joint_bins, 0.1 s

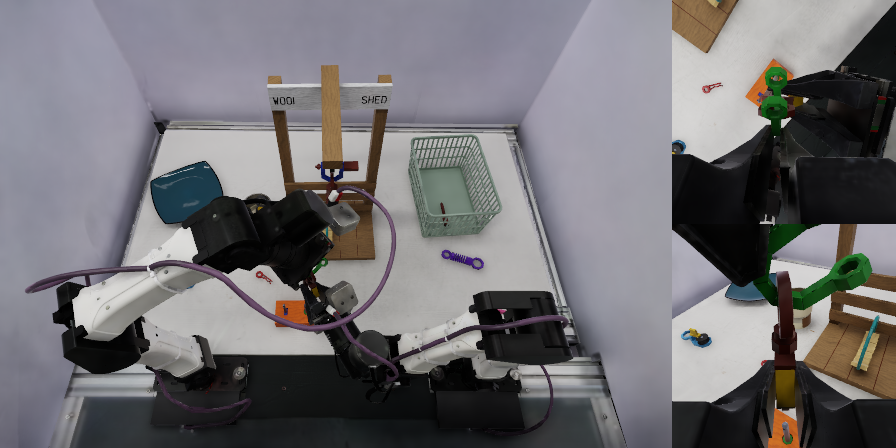R joints 92 90 31 70 59 -6, 134 60 204, 84 54 10, 54 -84 -6, 11. L joints -66 80 100 -81 -8 -13, 128 63 296, 32 -39 -86, -77 -63 0, 6. Camera -165 14 956, 51 -1 -86, 0 -100 1

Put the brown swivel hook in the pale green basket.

128 128 127 130 127 124 0 128 128 128 128 128 128 0
